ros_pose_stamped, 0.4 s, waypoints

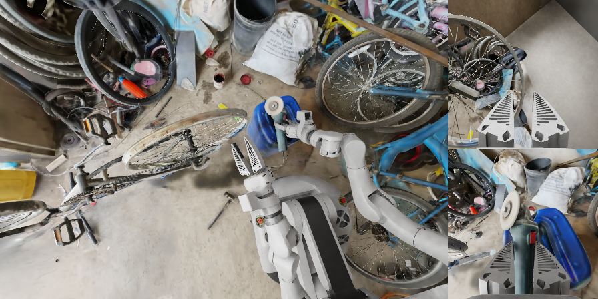R 641 14 499, 58 15 -80, -1 -98 -19, 57. L 512 305 834, 99 17 4, 7 -62 78, 53. Camera 398 392 1416, 18 -5 -98, -23 -97 0
right_pose: {position: {x: 0.6411, y: 0.0144, z: 0.4993}, orientation: {x: -0.949, y: 0.032, z: -0.301, w: 0.088}}
right_gripper: {position: 0.0570}
left_pose: {position: {x: 0.5116, y: 0.3054, z: 0.8336}, orientation: {x: 0.596, y: 0.349, z: 0.676, w: 0.256}}
left_gripper: {position: 0.0534}

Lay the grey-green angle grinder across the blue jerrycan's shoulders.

right_pose: {position: {x: 0.6368, y: 0.0151, z: 0.4846}, orientation: {x: -0.952, y: 0.034, z: -0.293, w: 0.085}}
right_gripper: {position: 0.0175}
left_pose: {position: {x: 0.5115, y: 0.3054, z: 0.8336}, orientation: {x: 0.596, y: 0.349, z: 0.676, w: 0.256}}
left_gripper: {position: 0.0545}
